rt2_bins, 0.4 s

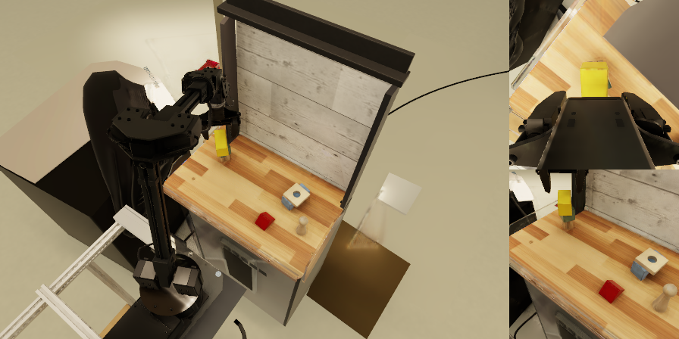R 319 150 107, -1 0 -100, 68 -74 0, 51. Camera -64 -225 717, 46 34 -82, 58 -82 -1

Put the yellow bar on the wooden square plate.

0 129 129 106 129 128 133 20
